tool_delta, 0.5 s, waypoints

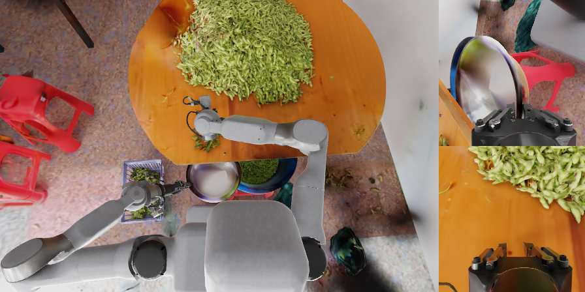R -76 1096 528, -8 83 55, 99 0 14, 27. L -145 1176 197, 64 71 28, -64 70 -32, 11. Camera 1117, -1 95 31, 100 1 0

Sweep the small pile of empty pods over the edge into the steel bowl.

R492500513500500500499 L500500500500500500489
